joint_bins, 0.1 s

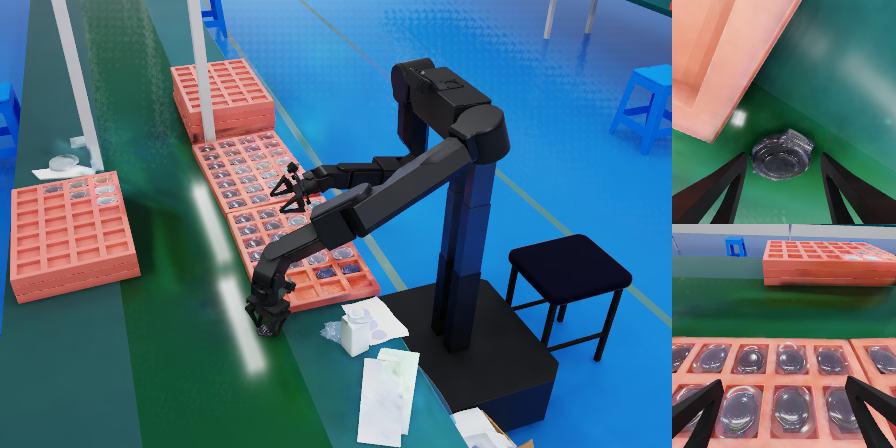R joints 4 6 0 -105 -5 1 31, 446 -223 124, 94 3 -34, 4 -100 2, 99. L joints 69 -7 -113 25 -43 -44 40, 602 213 15, 10 7 -99, -58 82 0, 61. Camera 862 1487 1235, -28 -78 -56, -94 34 0

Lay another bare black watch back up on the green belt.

128 128 128 128 128 128 128 252 130 125 129 135 129 125 126 158
